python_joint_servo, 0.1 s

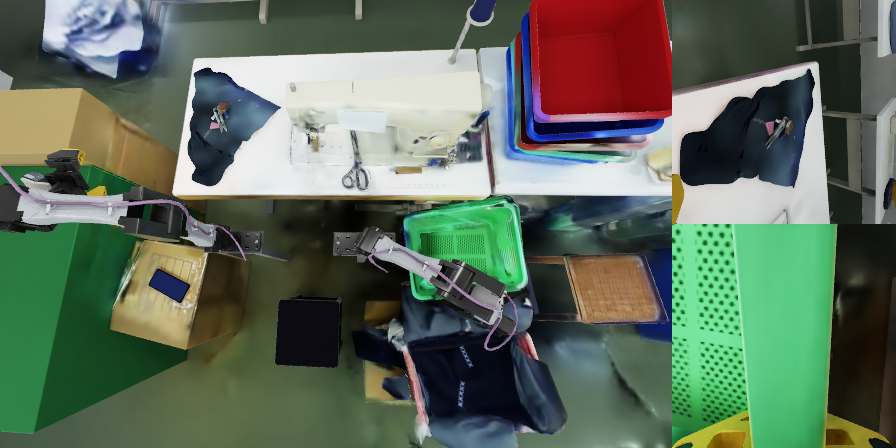R joints -120 146 85 -27 -24 -38, -148 -625 -144, 34 -22 -92, -94 -18 -30, 11. L joints 90 82 95 -89 53 -4, 132 481 326, 80 14 -58, 59 -12 80, 93. Camera -116 -205 952, 19 8 -98, 3 -100 -7
right.servo_j([-2.090, 2.552, 1.486, -0.476, -0.412, -0.655])
right.gripper.move(0.011)
left.servo_j([1.571, 1.435, 1.653, -1.552, 0.933, -0.070])
left.gripper.move(0.093)

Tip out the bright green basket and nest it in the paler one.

right.servo_j([-2.111, 2.544, 1.464, -0.439, -0.375, -0.670])
right.gripper.move(0.000)
